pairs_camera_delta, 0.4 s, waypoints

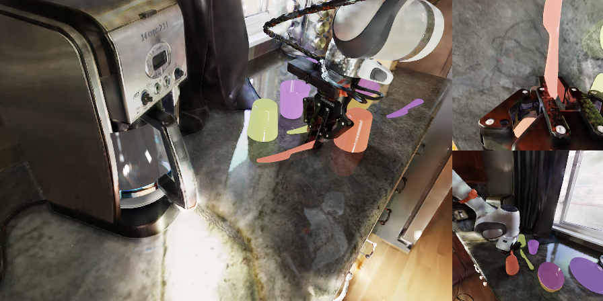R 205 -20 703, -20 84 51, -47 -53 70, 21. Camera 424, 1 -80 -60

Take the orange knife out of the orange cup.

position x=+1 y=+1 z=-1 rotation rx=+0.0 ry=+0.1 rz=+0.0 grip=-17
